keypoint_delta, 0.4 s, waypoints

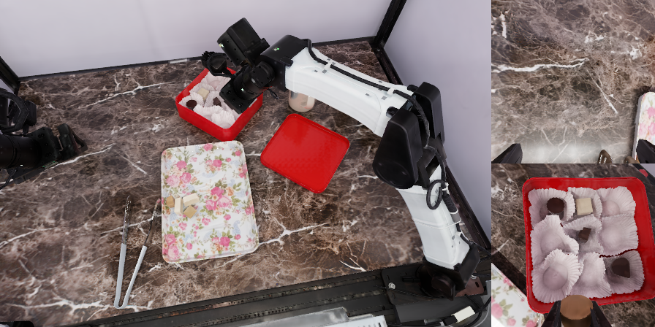R -31 588 506, -36 84 40, 62 -11 78, 23. L -387 575 336, 13 88 46, 91 -29 29, 95. Camera 716, 0 88 48, 100 0 0

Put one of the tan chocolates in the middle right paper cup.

R511531544523504510492508475 L500500500500500500500499501
